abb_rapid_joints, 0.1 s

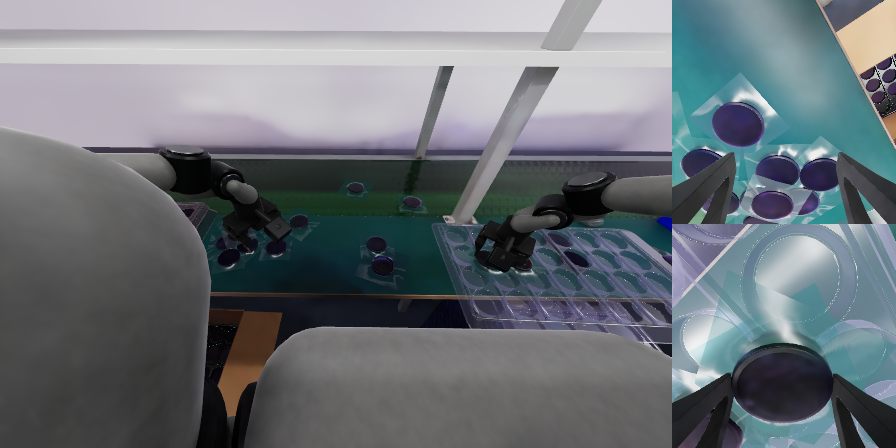R joints -72 68 -89 -86 -27 -33 -46, 408 -351 52, 1 0 -100, 64 77 0, 62. L joints -61 80 -67 -120 -15 -3 -70, 408 254 120, -1 1 -100, -82 58 1, 65. Torso joints 539. Base. Camera 62 62 527, 70 1 -71, 1 -100 0
T_ROB_R: MoveAbsJ [-72.1,68.1,-88.8,-85.9,-27.4,-33.1,-46.0], vmax, fine, tool0;
T_ROB_R: g_MoveTo 62.1;
T_ROB_L: MoveAbsJ [-60.7,79.7,-67.2,-120.0,-15.0,-3.5,-70.4], vmax, fine, tool0;
T_ROB_L: g_MoveTo 64.7;
Set_torso [538.9];
Set_base [0.0,0.0,0.0];

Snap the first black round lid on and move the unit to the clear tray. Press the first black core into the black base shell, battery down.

T_ROB_R: MoveAbsJ [-71.8,68.0,-88.6,-85.6,-27.4,-33.1,-45.6], vmax, fine, tool0;
T_ROB_R: g_MoveTo 73.2;
T_ROB_L: g_MoveTo 65.5;
